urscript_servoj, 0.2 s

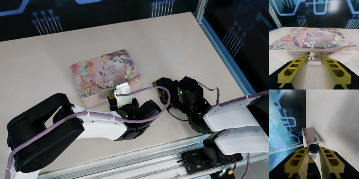R joints 22 73 4 47 2 88, 288 -192 79, 87 32 -37, -34 -16 -93, 23. L joints -70 123 66 0 -73 -55, 292 -33 71, 95 18 -25, 18 -98 0, 32. Camera -103 -8 702, 53 -13 -84, -23 -97 0
servoj([0.3801, 1.2654, 0.0635, 0.8212, 0.0325, 1.5421]) # right
rq_move(191) # right
servoj([-1.2249, 2.1427, 1.1602, 0.0033, -1.2709, -0.9664]) # left
rq_move(167) # left

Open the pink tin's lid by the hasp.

rq_move(255) # right
servoj([-1.2127, 2.1594, 1.1415, 0.0329, -1.2739, -0.9545]) # left
rq_move(166) # left
